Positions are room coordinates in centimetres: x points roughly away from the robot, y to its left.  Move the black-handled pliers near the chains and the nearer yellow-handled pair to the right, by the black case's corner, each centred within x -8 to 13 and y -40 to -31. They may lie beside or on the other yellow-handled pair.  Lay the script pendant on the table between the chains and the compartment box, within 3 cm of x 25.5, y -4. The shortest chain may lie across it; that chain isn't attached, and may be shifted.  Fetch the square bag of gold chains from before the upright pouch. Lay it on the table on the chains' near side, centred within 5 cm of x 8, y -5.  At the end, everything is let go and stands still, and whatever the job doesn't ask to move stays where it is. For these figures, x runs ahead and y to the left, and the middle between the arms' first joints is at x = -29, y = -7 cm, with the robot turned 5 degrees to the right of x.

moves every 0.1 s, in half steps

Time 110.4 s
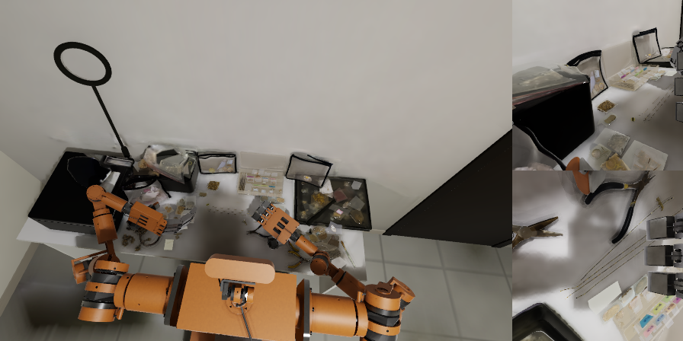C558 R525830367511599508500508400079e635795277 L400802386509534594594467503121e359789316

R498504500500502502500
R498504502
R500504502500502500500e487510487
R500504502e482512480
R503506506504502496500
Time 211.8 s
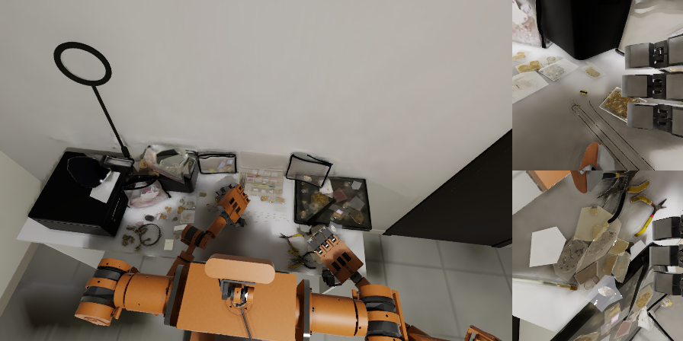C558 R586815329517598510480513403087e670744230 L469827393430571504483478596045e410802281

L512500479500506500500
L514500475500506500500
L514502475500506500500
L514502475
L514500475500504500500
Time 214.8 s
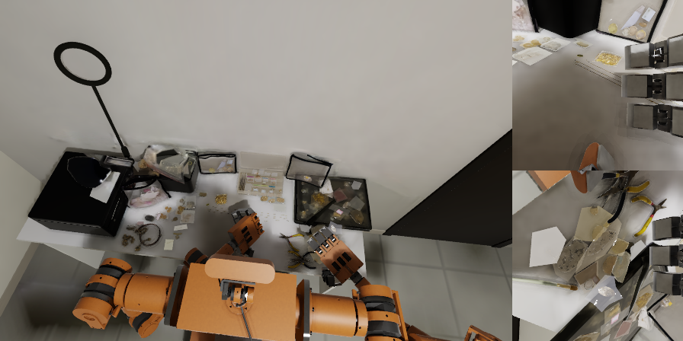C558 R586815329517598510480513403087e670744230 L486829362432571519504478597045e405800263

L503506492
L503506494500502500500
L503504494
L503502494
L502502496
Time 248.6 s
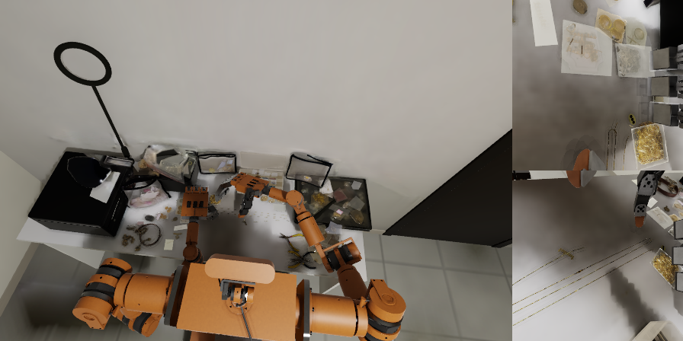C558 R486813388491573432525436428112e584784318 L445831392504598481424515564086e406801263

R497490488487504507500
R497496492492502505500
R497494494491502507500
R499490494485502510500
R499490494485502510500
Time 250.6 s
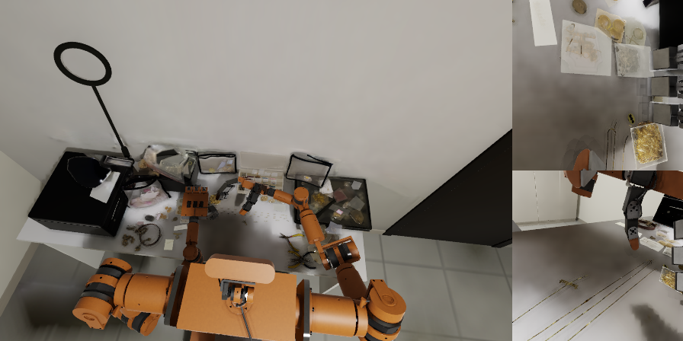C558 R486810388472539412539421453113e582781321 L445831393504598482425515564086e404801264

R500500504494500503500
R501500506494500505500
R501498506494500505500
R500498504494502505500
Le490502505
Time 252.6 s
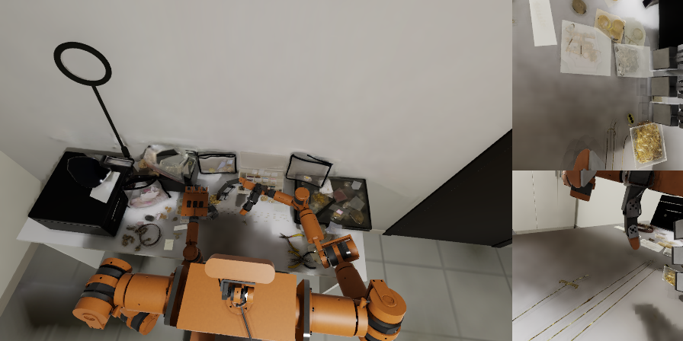C558 R487812388470533411541420456113e580779322 L445831393505598482425515564086e403801265

R500504500
R500504498
R500504498
R500504498
R500504500
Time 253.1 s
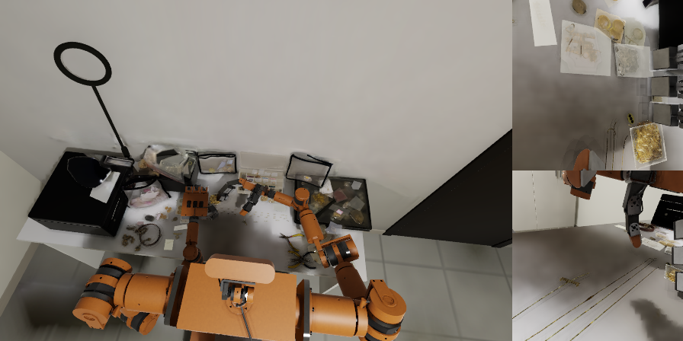C558 R487813388470533411541420456113e580779322 L445831393505598482425515564086e403801265

R500504500
R500504500
R500504498
R498504498
R500504500
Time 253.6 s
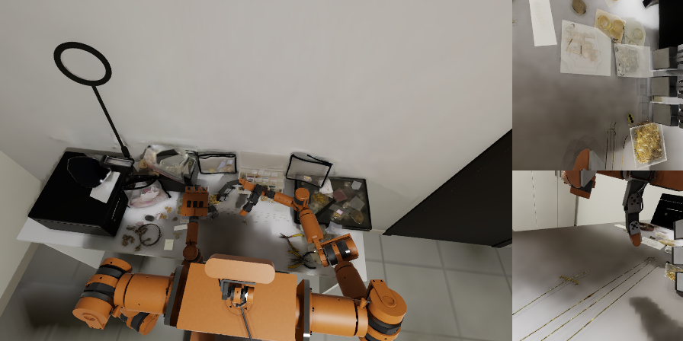C558 R487814388470533411541420457113e579778323 L445831393505598482425515564086e403801265

R500504500
R500506500
R500506500
R500500500
R500500500
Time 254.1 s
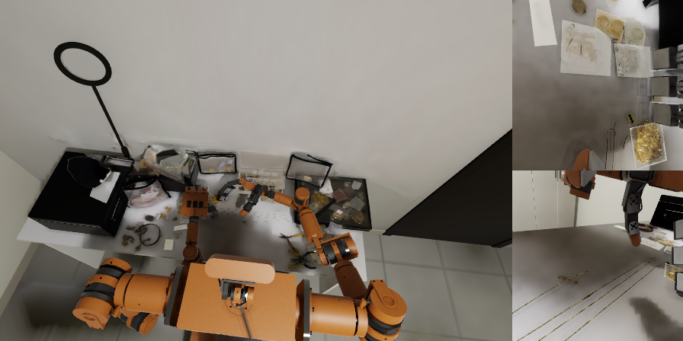C558 R487814389469532411542420457112e579777323 L445831393505598482425515564086e403801265

hold
hold
L502502500
L502504500
L500504500
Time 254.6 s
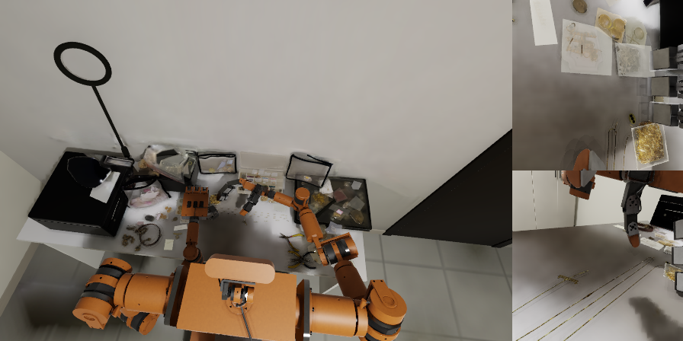C558 R487814389469533411542420457112e579777323 L445831392504598481425515564086e403801265

L500504500
L502506500
hold
L500502500
L500504500
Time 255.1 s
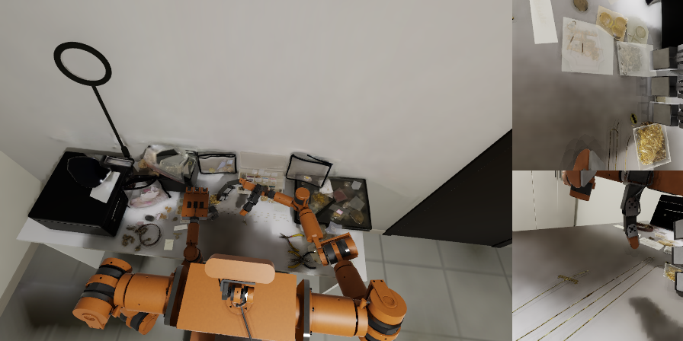C558 R487814389469533411542420457112e579777323 L445832392504598481425515564086e403801265

L500504500
L500504500
hold
L500504500
L500506500
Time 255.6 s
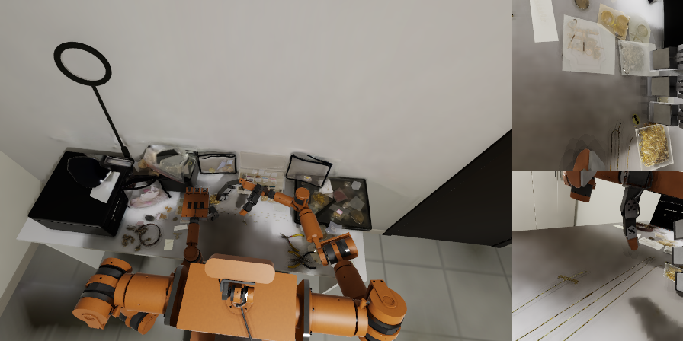C558 R487814389469533411542420457112e579777323 L445833392504598482425515564086e402801265

L500504500
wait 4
R498500500
R496498500 L502500500
R496498500 L504500500
hold
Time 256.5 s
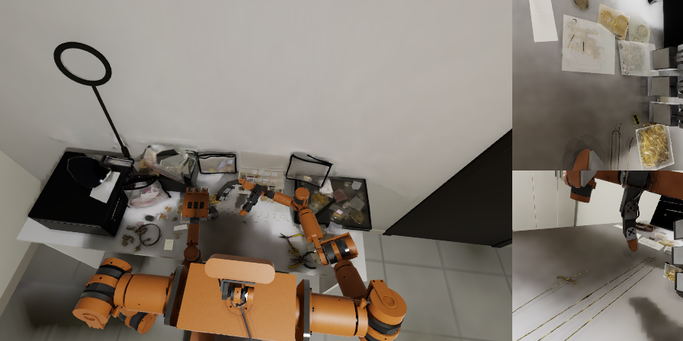C558 R486814389470533411542420456112e578777324 L445834392504598482425515564086e402801266

R496498500 L502500500
R494498503 L504500500
R494498503 L504500500
R494498501 L504500500
hold
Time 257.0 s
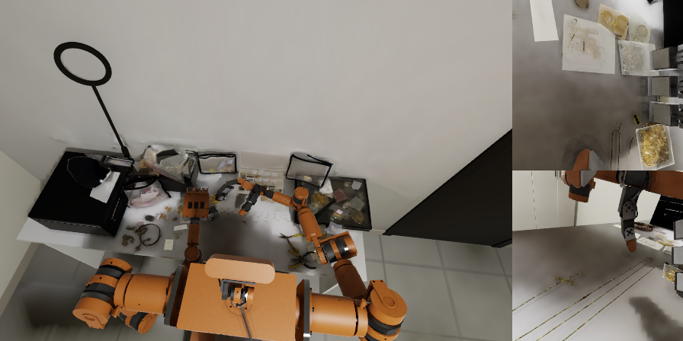C558 R485814389470533411541420456112e577776324 L446834392503598482424514564086e402801266

L504500500
R498500500 L506500499
R496500502 L506500501
L504500500
hold
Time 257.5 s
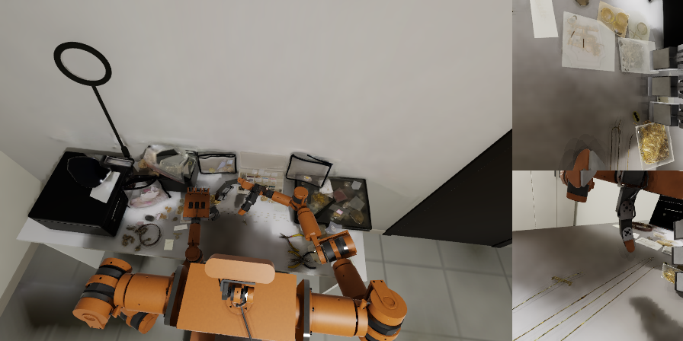C558 R484814389469533411541420456112e577775325 L447834393503598482424514564086e403801266

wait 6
L502500502
L504500502
L506500499
L504500500
L504500500
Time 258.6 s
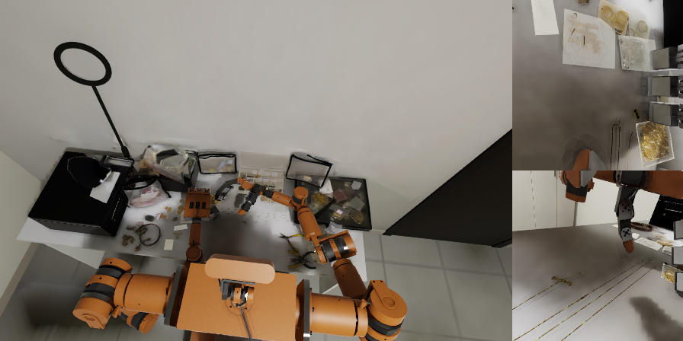C558 R484814389469533411541420457112e577775325 L447834392503598482424514564086e403801266

L504500500
L504500500
L506500499
L506500501
L506500501
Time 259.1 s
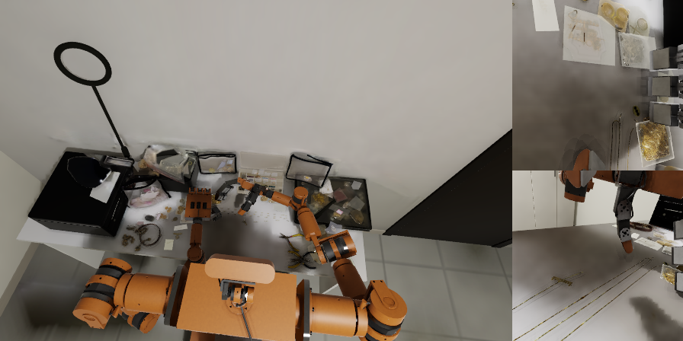C558 R484814389469533411541420456112e577775325 L449834392503598482424514564086e404801266

hold
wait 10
R500498500 L500498500
R500496500 L500496500
hold
hold
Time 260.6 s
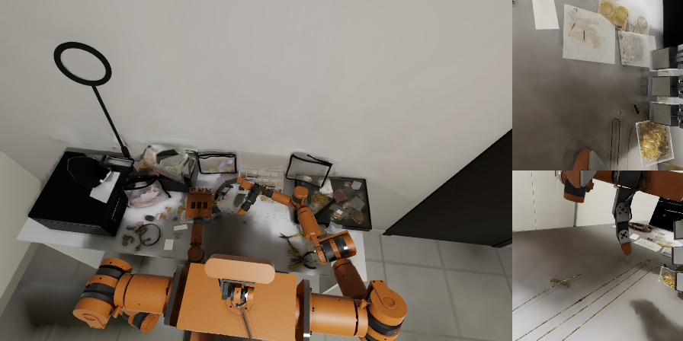C558 R484813389470533411542420456112e577775325 L449834392503598481424515564086e404801266

hold
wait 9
R502500500
R504500498
R506502497
R504502500
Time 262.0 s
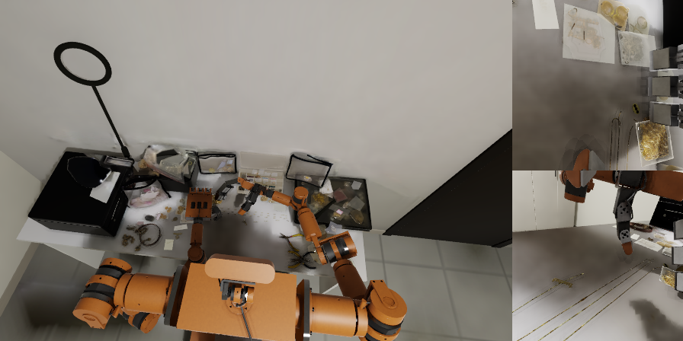C558 R485813389470533411542420456112e577776324 L449834392503598481424515564086e404801266

R500502500
R500504500
hold
hold
hold
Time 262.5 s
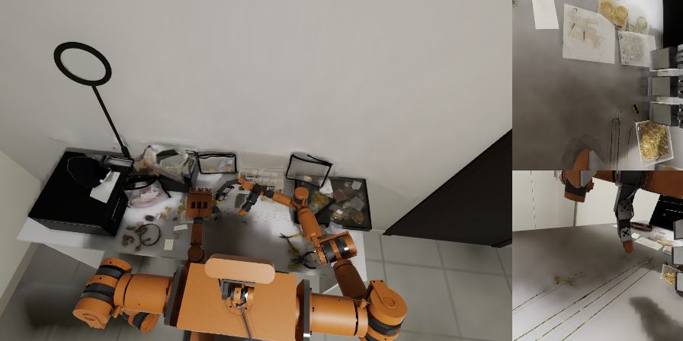C558 R485814389469533411542420457112e578776324 L449834392504598481424515564086e404801266

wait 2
L502500500
L504500500
L504500500
L504500500
L504502500
L504502500
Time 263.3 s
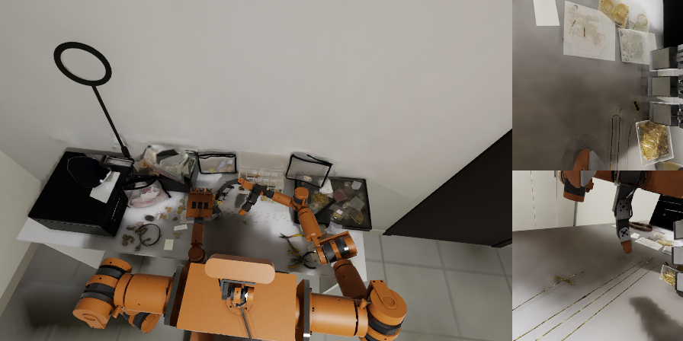C558 R485814389469533411542420457112e578776324 L450834392504598481425515564086e405801266

L504500500
L506500499
hold
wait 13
L498500502
R500500498
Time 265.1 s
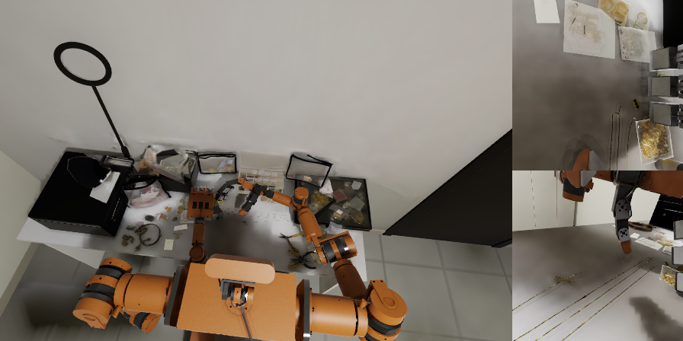C558 R485814389469533411541420456112e578776324 L451834392504598482424515564086e405801267

L500498502
R500502498 L500498504
R500498498 L500496502
R500496498 L500494500
R500492500 L500492500
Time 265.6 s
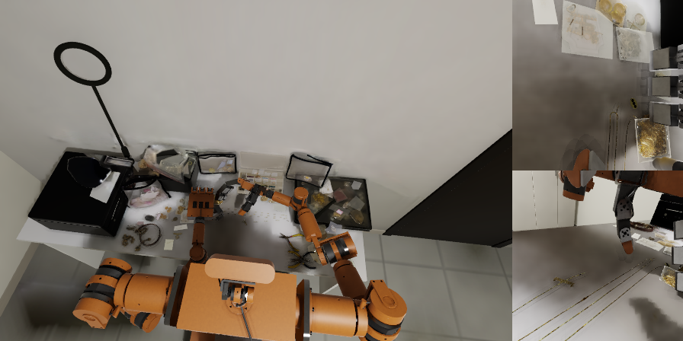C558 R485813389470533411541420456113e578776324 L451833393503598482424514564086e406801267

R500492500 L500490502
R500492498 L500492502
R500492498 L500492500
L500496500
hold
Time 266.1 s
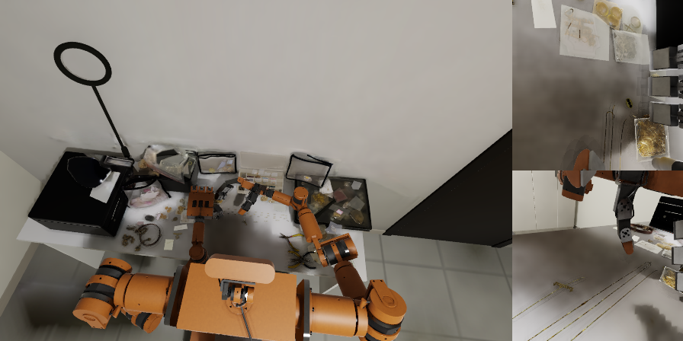C558 R485812389470533411542420456113e579778323 L451831393503598482424514564086e407801267

hold
hold
hold
hold
hold
hold
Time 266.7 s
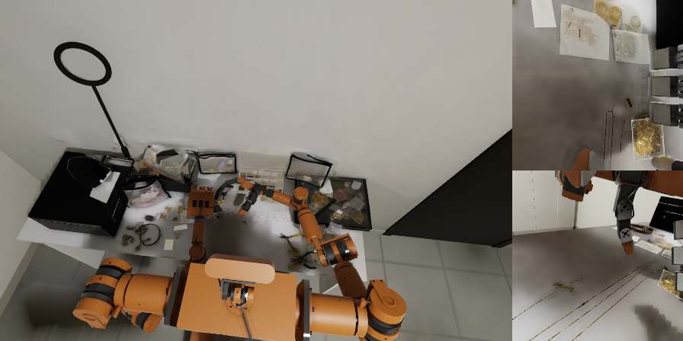C558 R485811388470533411542420456113e579778323 L451831393503598482425515564086e407801267

hold
hold
hold
hold
R510496497 L500498500
R517492492 L498496498
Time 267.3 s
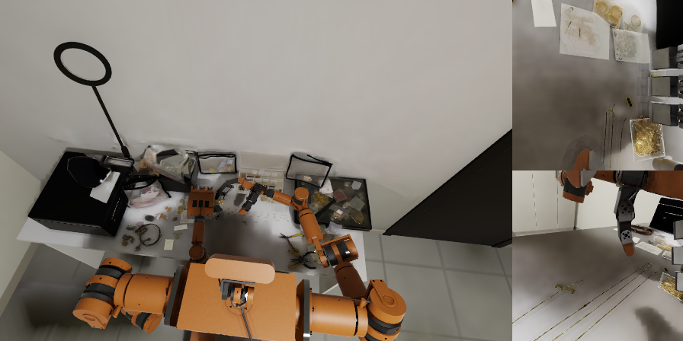C558 R486810388470533411542420457112e580779321 L452830393504598482425515564086e407801266

R521492490 L498496498
R523492490 L498496498
R523490490 L498496498
R523490488 L498496500
R517494492 L500496500
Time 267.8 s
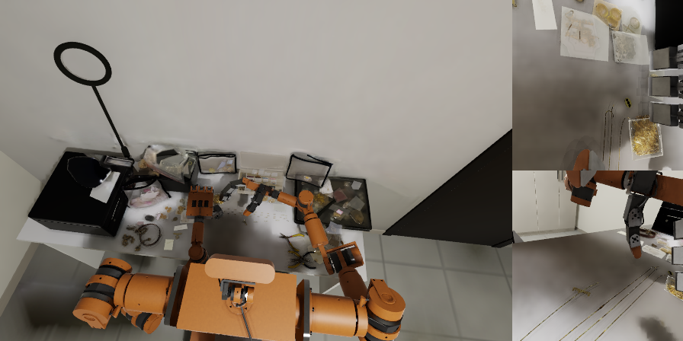C558 R491807385470533411542420456112e586785317 L451829393504598482425515564086e407801266

R519496492 L500496498
R523494490502500498500 L500496498
R525494491 L498496500e490502505
R525496491 L498496500e490502505
R527494489502498498500 L498496500
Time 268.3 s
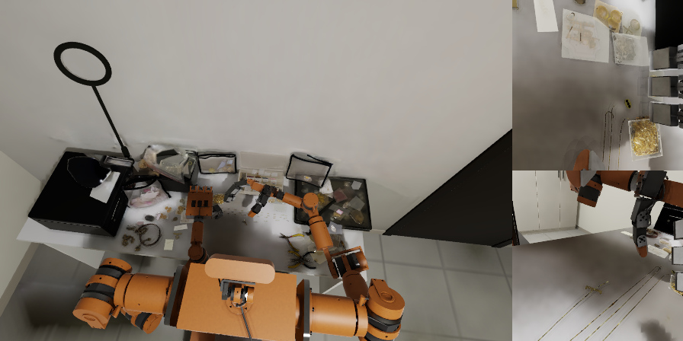C558 R497806383470534411541420456112e591788313 L451829392504598481425515564086e407801266

R523494490 L500496500
R523498492504500498500 L500496502500502502500
R525500491506500497500 L500498502502504502500
R527498493 L500498504
R527498491504498498500 L498498504502504502500
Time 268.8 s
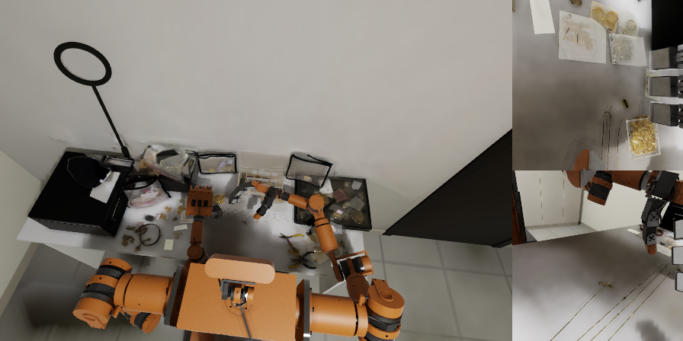C558 R504805380472538412540421453112e596790311 L451828393503598482426514566086e406801266

R527498491e505506487 L501496506
R527498491504498498500e503508488 L501498506500504502500
R527500491506498497500 L500498504502506502500
R520498494 L500498502
R520500494502500498500 L501500506502504502500
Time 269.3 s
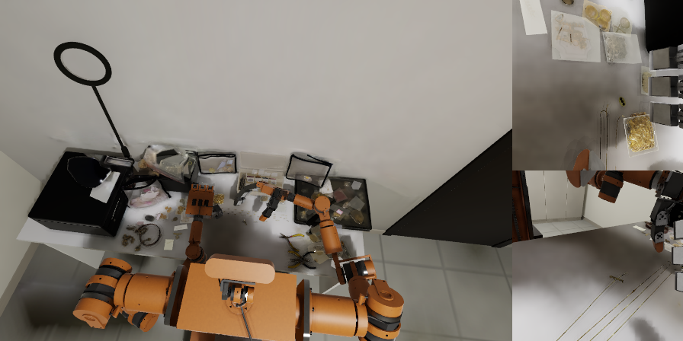C558 R510805378474542413539422451112e599792308 L451828394501599484429512569086e403802268

R523498494504500498500 L503498510502506502500
R527498493504500498500 L501498510502508504500
R527498491504498498500 L501500510502508504500
R529500491506498495500 L501500512502506502500
R527500491506498497500e503506490 L503500512502506502500
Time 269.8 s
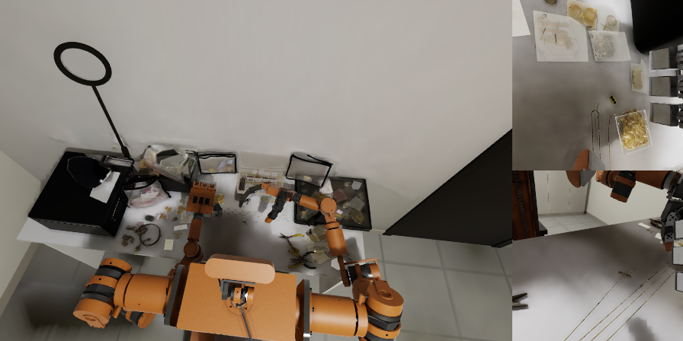C558 R517804376476546415537423448112e604793306 L452827397498599486433509573086e400802271

R527498493504500498500e501506490 L503498510504508504500e474504519
R523498494 L501498508502508504500e474502517
R523500494504498498500 L499500510502506504500
R525500491506498497500 L503500510504506502500
R527498491 L501500512504508504500
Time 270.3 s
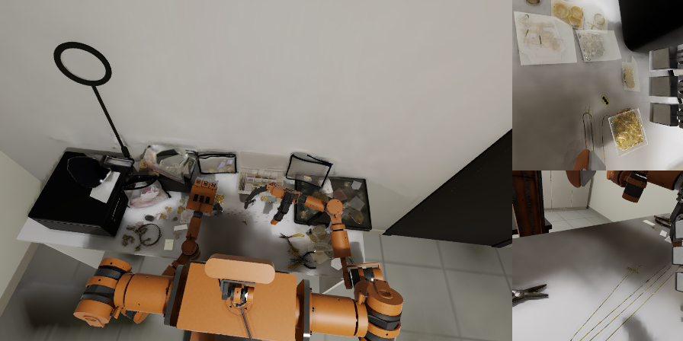C558 R524804374478549416536424446112e606793304 L452827399495599489437505578086e395803275

R527498491504498498500 L501500512502508504500
R527500491504498496500 L503500510502508502500
R527498491504498498500 L503500510502508502500
R527498493506500497500e503504490 L501500512504508504500
R523498494e499504492 L501498510502506502500
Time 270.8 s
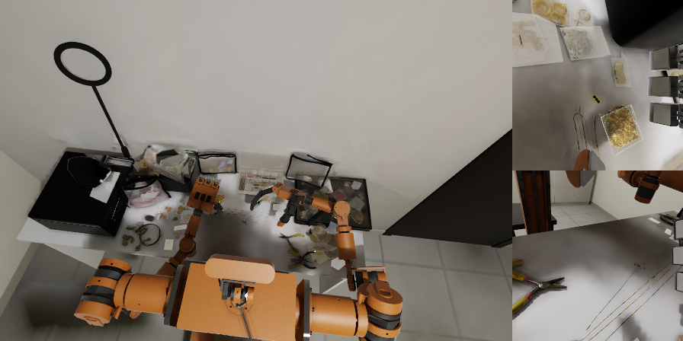C558 R531803372479553418535426443112e610794302 L453827402492599492443502582086e390803279

R523500494504498498500 L499500510502506504500
R525498491504498498500 L503502510502508502500
R527498491504498498500 L501502510504508504500
R527498493506498497500 L501502510504506504500
R527498491 L501502510502506504500
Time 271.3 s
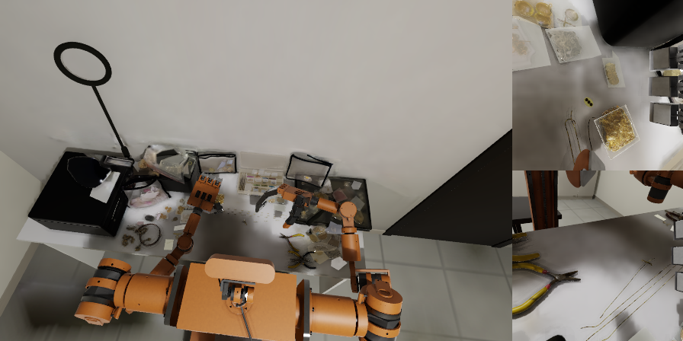C558 R537803370482557420534427441112e613794300 L453828405489599495448499586086e385803283

R527498491504500498500 L501502510502506504500
R527500491504500496500 L501500512502506504500
R523498494504498498500 L501500510502506502500
R523498494504498498500 L501502508502506502500e476494520
R525498491504500498500 L499504508502504504500
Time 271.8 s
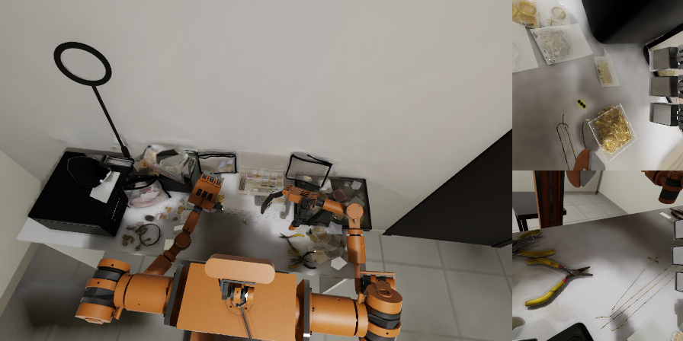C558 R544802368484560421533428439112e617794298 L454829407487599497453496588086e380802288

R527500491506500497500e505502491 L501504508502504502500
R527500491504498498500e505500493 L501504508502504502500
R527498491504498498500 L499504508502504504500
R529498493506498497500 L501502508502506502500
R527498491504498498500 L501504508502506502500
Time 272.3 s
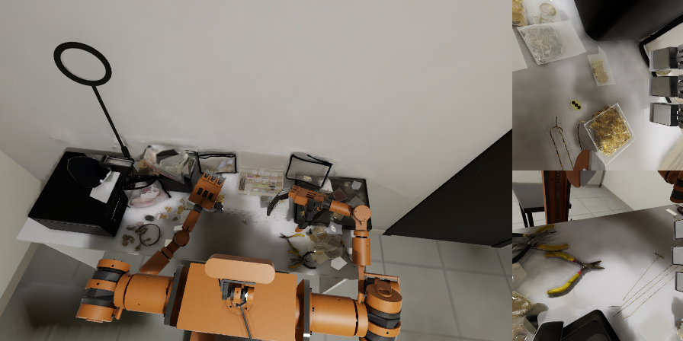C558 R551802366487564424532430436112e620794296 L455830409486599499457495590086e376800292

R521498494502500498500 L499502508
R521498494504500498500 L498502504502502502496
R527498491506498497500 L500502502
R527498491504498498500 L498502504
R527498491504500498500 L500500504500502502500
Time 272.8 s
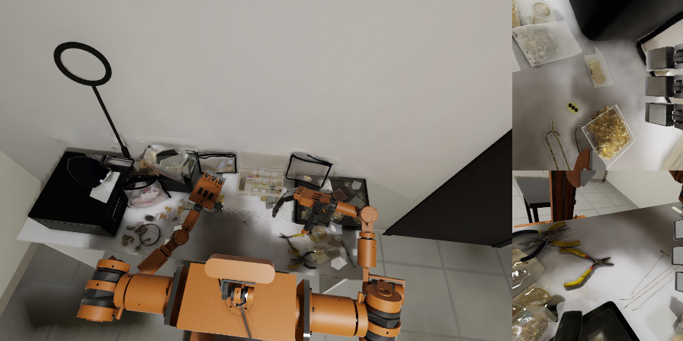C558 R558801364489566426531432434112e624793295 L454830410485599501459493591081e374799295

R527498491504500496500 L500500502
R527500491504498496500 L500502502502502500500
R527500491506498497500 L500502504
R523498494 L498500504
R523498494504498498500
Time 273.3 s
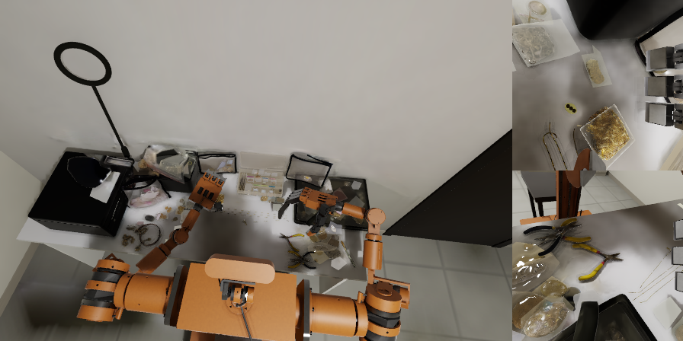C558 R564801362491569429530433432112e628792293 L455831410485599501460493591081e372798297

R525498493
R527498491504500498500
R527498491506500497500
R527498491
R527498491504498498500
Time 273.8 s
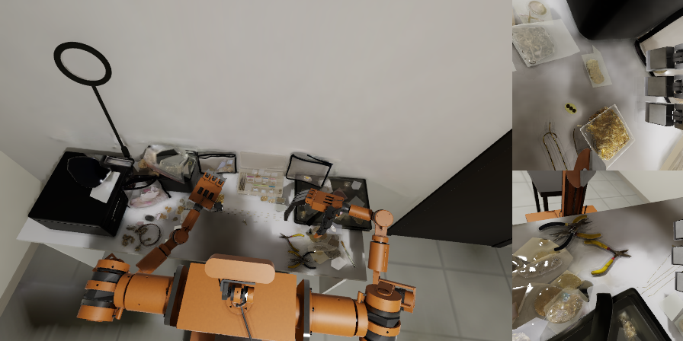C558 R572800360493572431529436429112e631791291 L455831410485599501460493591081e372798297

R527498491506498495500
R523498494
R521498494502498498500
R523498494504498498500
R523498494
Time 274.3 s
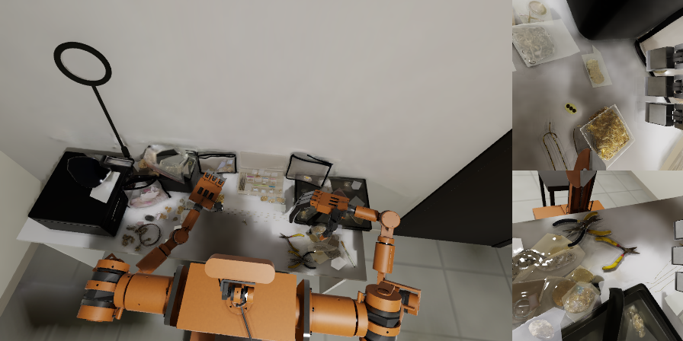C558 R578800358497575434528437427112e634790289 L455831410485599501460493591081e372798297

R521498494504500500500
R518500494
R516500494502500498500
R516498494
R514498497502498498500
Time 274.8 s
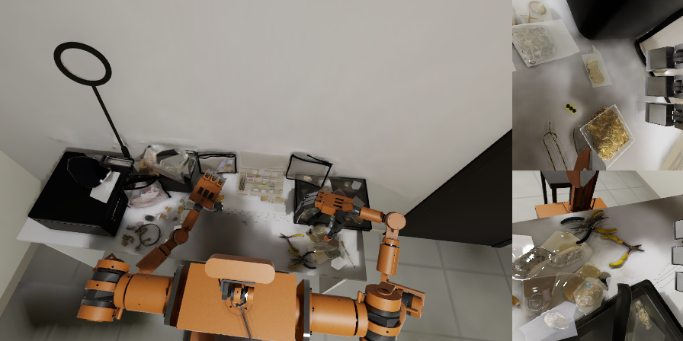C558 R582800357497576435528438426112e637789288 L455831410485599501460493591081e372798297

R512500497
R512500497502500500500e515494492
R510500497e515494490
R510500497502500498500
R506500497
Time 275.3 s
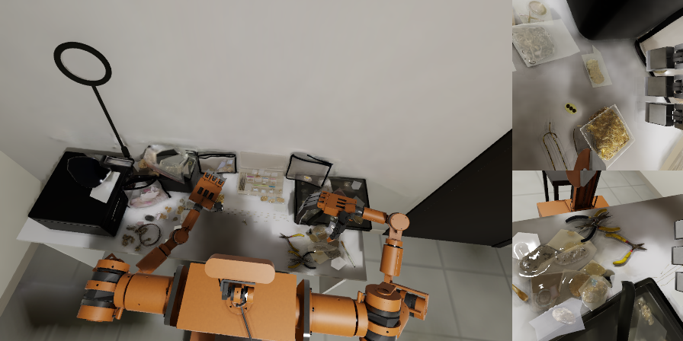C558 R585799356498577437527439425112e639788287 L455831410485599501460493591081e372798297

R504500500
R506500497
R506498497502500500500
R506498497
R506500499
